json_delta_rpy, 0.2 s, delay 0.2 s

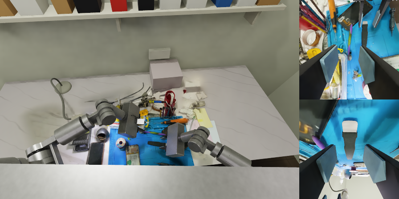R 325 -76 41, 11 49 -86, -99 12 -5, 46. L 388 41 125, 8 -50 -86, -99 8 -13, 35. Base. Camera 78 1 830, 57 0 -82, 1 -100 1

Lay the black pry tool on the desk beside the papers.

{"right": {"position": {"x": -0.2, "y": -0.1, "z": -2.6}, "rotation": {"roll": 0.0, "pitch": 0.2, "yaw": 0.1}}}
